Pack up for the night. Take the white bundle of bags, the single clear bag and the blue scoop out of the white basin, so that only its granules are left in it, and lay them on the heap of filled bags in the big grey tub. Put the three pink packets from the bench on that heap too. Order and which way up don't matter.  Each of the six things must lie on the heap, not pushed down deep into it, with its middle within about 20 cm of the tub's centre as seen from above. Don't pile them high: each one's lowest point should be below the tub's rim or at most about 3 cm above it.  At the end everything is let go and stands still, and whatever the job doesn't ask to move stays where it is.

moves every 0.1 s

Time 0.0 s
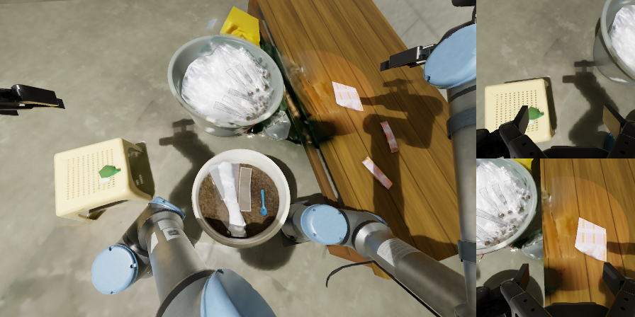C570 R613588352491586550598499519088 L397595310493588546598496521087

L516505495497501500494
L532509489494502499494
L555516482489504499485
L565519478487504499490
L573522475486505499481
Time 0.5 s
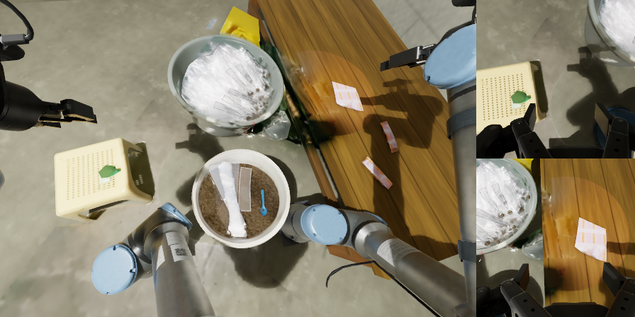C570 R613588352491586550598499519088 L413600305496593536598497518072

L573521475486504499490
L573521475486505498480
L573521475485505499490
L572521475485505499480
L573521476485504499490
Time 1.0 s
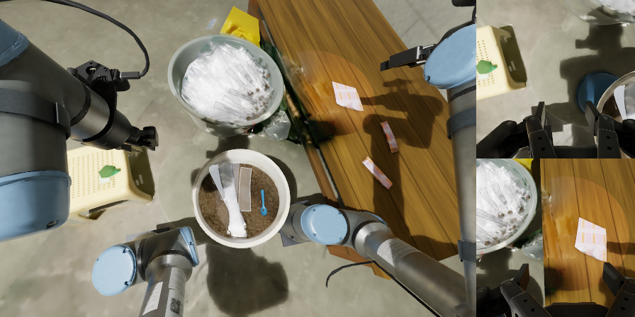C570 R613588352491586550598499519088 L450610293501599512599498510046

L573520476487504498483
L573520476487504498492
L573519475489504499488
L574518475489504499500
L574516475492503499500
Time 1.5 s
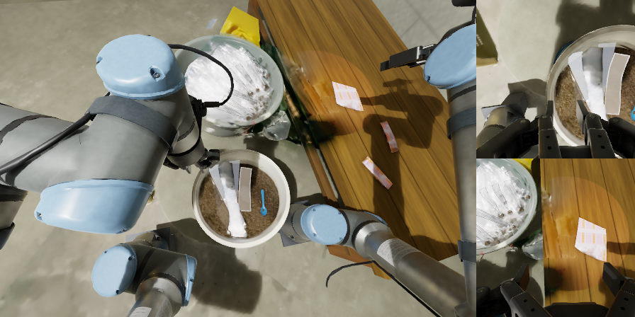C570 R613588352491586550598499519088 L484619281503600493600497504030

L574516475492503499500
L574516475493502500500
L575516475493502500500
L573518476494502499500
L572521476494502499500
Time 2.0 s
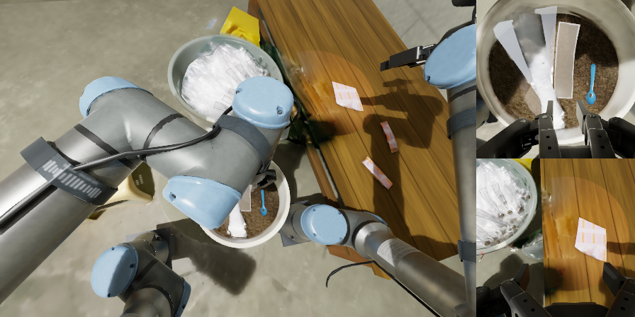C570 R613588352491586550598499519088 L517627270504598482600497501030

L558529480495502499500
L546535484497501500500
L525534491
L515529495
L505516499
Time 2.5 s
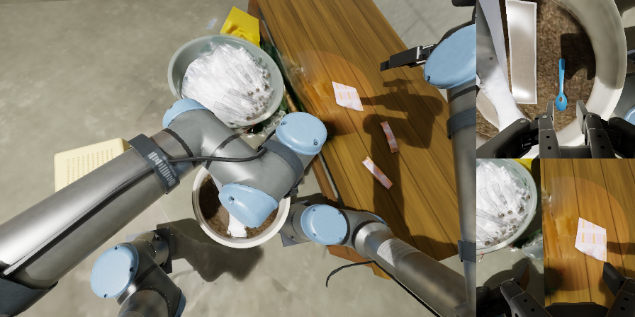C570 R613588352491586550598499519088 L533640265504597478600496500030

L502507499
hold
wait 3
L500514499
L499527498499501500500
L499532498
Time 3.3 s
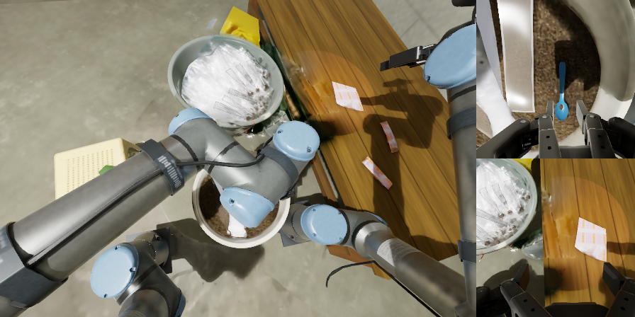C570 R613588352491586550598499519088 L533646265504597478600496500030

L500527499
L500516500
L500507500
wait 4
L500501501
L500502501
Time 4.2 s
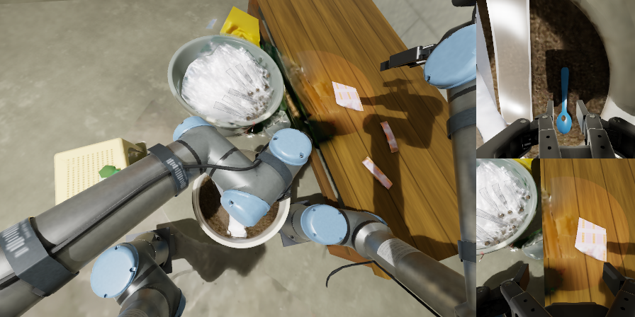C570 R613588352491586550598499519088 L533652264503597477600496499030

L500503500
L500504500
L500504500
L500504500
L500504499
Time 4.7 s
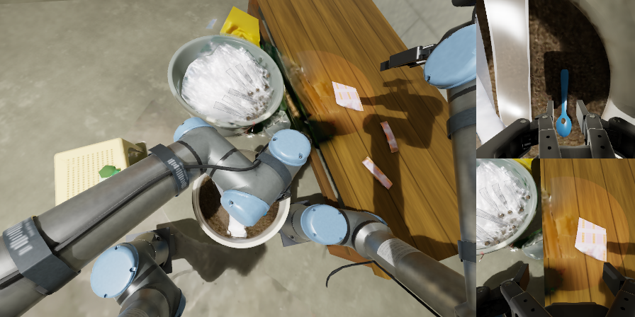C570 R613588352491586550598499519088 L533654264504597477600496499030

L500503499
L500503499
L500503500
L500503500
L500503500
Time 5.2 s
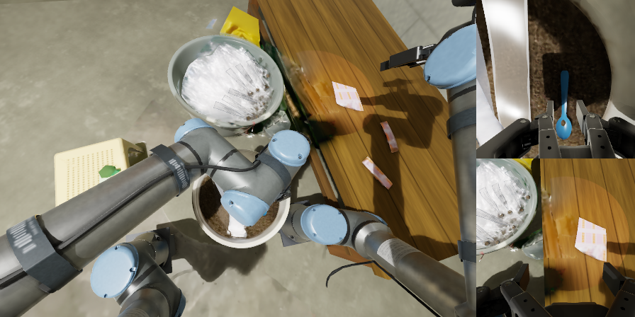C570 R613588352491586550598499519088 L533654264504597477600496499030

L499503499
L499503499
L500503499
L500502500
L500503500
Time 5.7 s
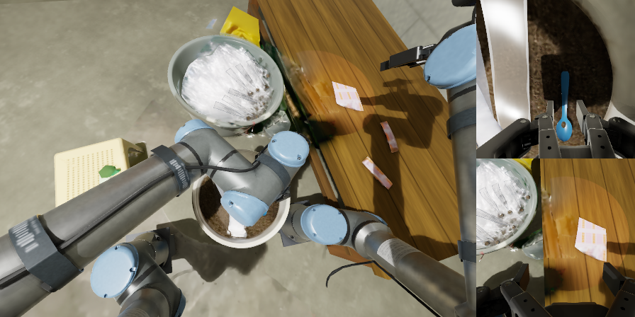C570 R613588352491586550598499519088 L533655264504597477600496499030

L500503500
L500503500
L500503500
L499503499
L499503499
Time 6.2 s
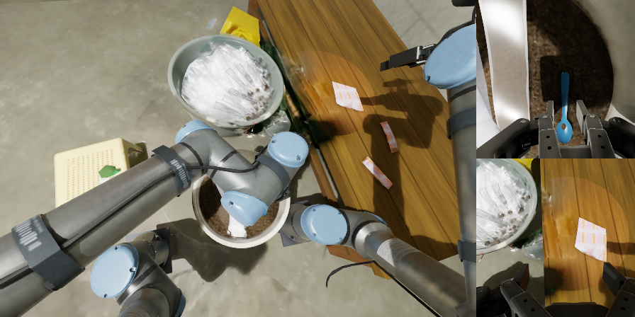C570 R613588352491586550598499519088 L533656264504597477600496499030

L500500500
hold
hold
hold
hold
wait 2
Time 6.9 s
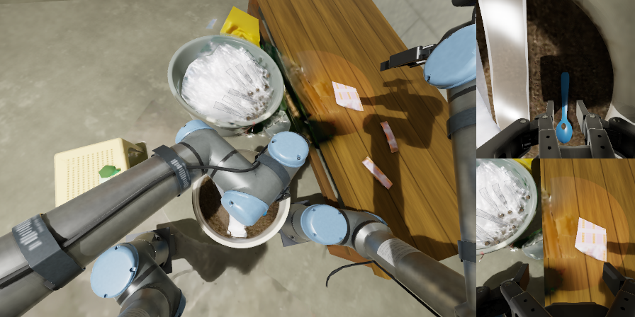C570 R613588352491586550598499519088 L533656264504597477600496499030

L499500500501500500470
L499500500501500500470
L499500500501500500471
L500500499500500500486
L500481499500500500494
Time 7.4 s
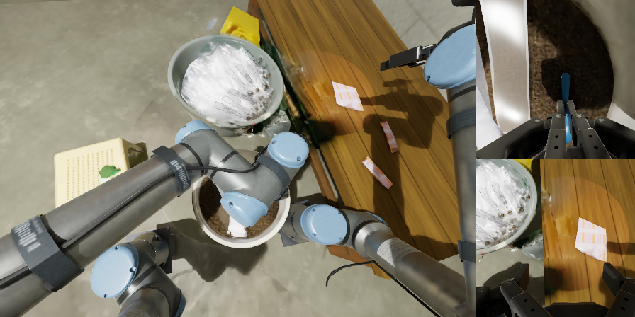C570 R613588352491586550598499519088 L533655264503597478600496499006

L500463499500500500494
L500449501500500499494
L500451500
L500469501
L501486501
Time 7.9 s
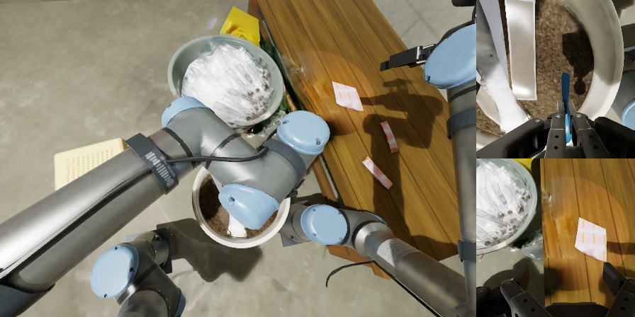C570 R613588352491586550598499519088 L533638264504597478600496499006

hold
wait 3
L492501514501501499494
L484501528502502499494
L471502549504504498494
L465502559504505497494
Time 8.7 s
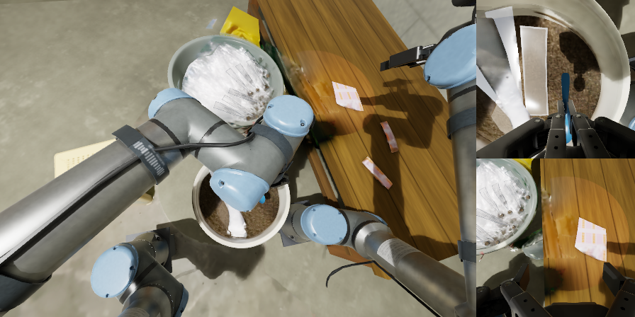C570 R613588352491586550598499519088 L526638276505598480600494496005

L461503566505505496494
L461503566504505497494
L461504566505505497494
L461504567504506497494
L464506568505505497494
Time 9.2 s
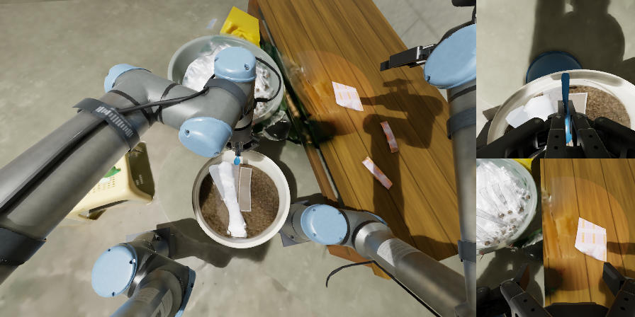C570 R613588352491586550598499519088 L510640303509599486599489488005

L467509569504505497494
L472513570504504498494
L474516571503504498494
L478519572502503498494
L479521572502503498494
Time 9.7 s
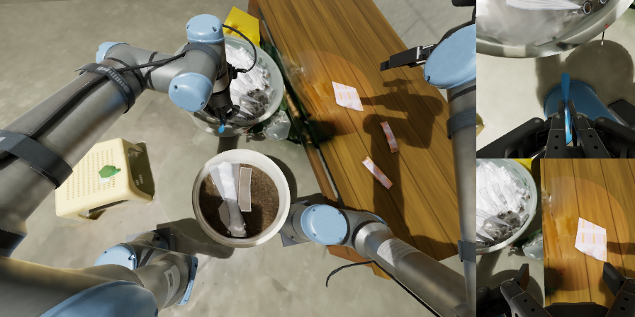C570 R613588352491586550598499519088 L497646335512599491597487480005

L481522571502502499494
L481521571502502499494
L480521571502502499494
L480521572502503498494
L481523571502503498494
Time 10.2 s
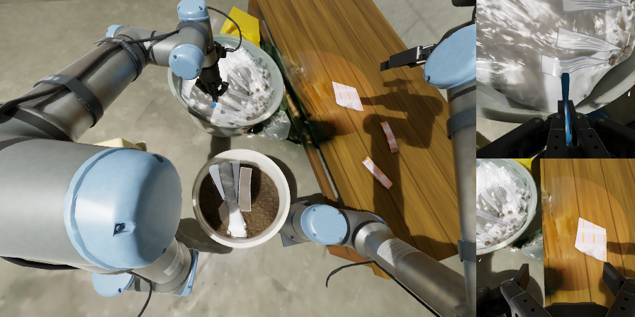C570 R613588352491586550598499519088 L487656371514599494596485476005

L481523571502503498494
L482531566502502499494
L483537562502502499494
L488545544
L492546530
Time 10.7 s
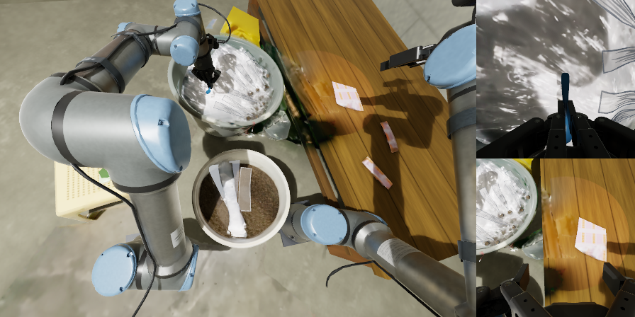C570 R613588352491586550598499519088 L480672398516599496595484472005

L496540514
L497531509
L498515503500500500524
L499507501500500500524
L499501500500500500524
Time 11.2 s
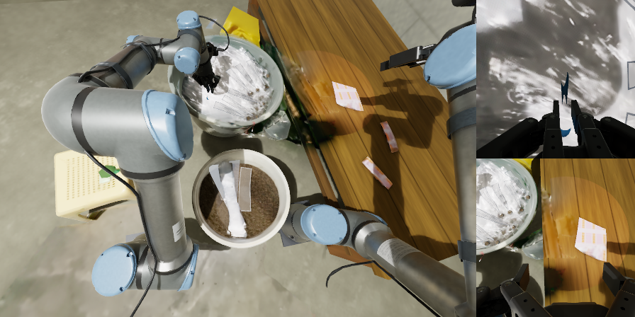C570 R613588352491586550598499519088 L479681401516599497595484472016

L500501500500500500513
hold
hold
hold
L501485495
L502470491
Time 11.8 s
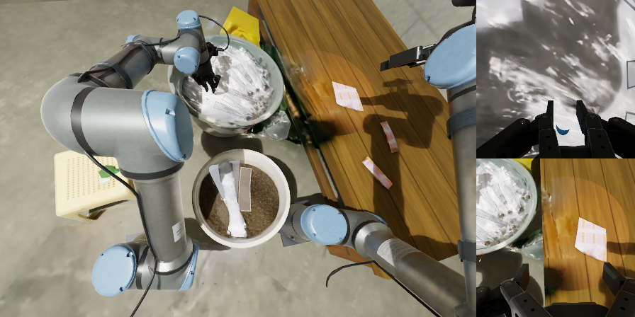C570 R613588352491586550598499519088 L479679400516599496595484472030

L507454473
L512450458500499501500
L516456441499497503506
L518465435499496504506
L519474430499496504509
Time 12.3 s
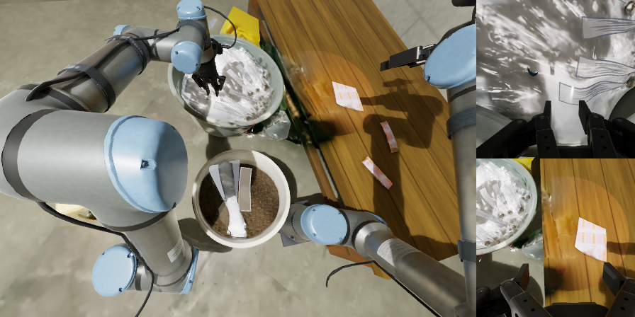C570 R613588352491586550598499519088 L485661378513599495596487476035

L519475430500497503500
L519476430500497504507
L519476430499496504500
L519476430499496504507
L518477430499496503500
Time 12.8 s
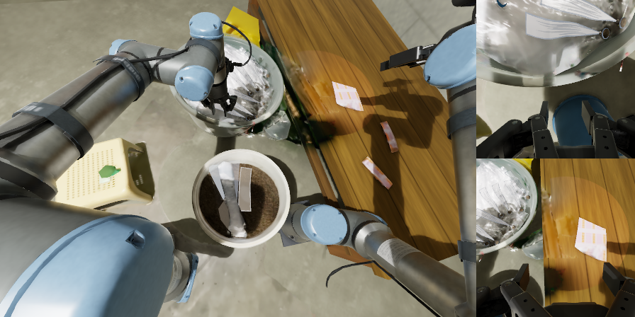C570 R613588352491586550598499519088 L494651346507600494598492482044

L519477430500497503506
L519477430499496504500
L521479429499496504506
L522482429499496504500
L526488429500497504500
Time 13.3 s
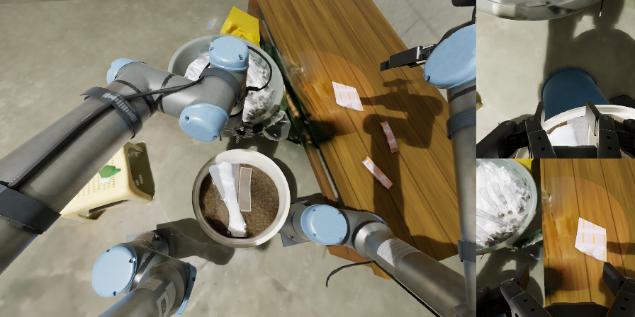C570 R613588352491586550598499519088 L504642314502600493599497488052

L528492430499496504500
L531503433499496504500
L531511436499496503500
L524526451
L516534464
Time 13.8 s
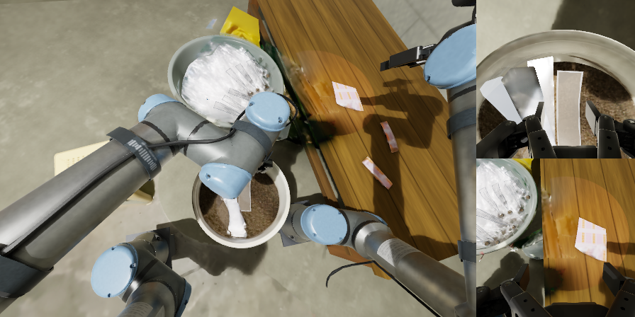C570 R613588352491586550598499519088 L516645288497600492600502493052

L507534481
L504527488
L501514496
L501506498
hold
